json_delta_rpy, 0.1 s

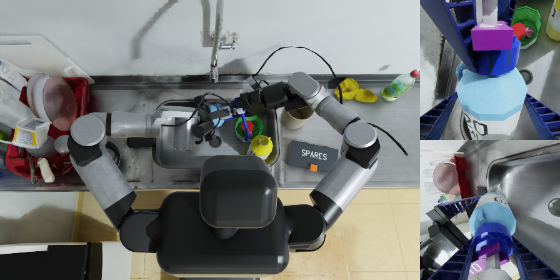R 425 -35 273, 0 87 -50, -1 -50 -87, 56. L 425 27 241, 50 -31 -81, -86 -25 -44, 102. Camera -18 29 1218, 33 0 -94, -1 -100 0

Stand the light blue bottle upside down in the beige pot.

{"right": {"grip": 0.15}, "left": {"position": {"x": -1.1, "y": 2.8, "z": -2.6}, "rotation": {"roll": -1.8, "pitch": -0.2, "yaw": -1.1}, "grip": 1.00}}
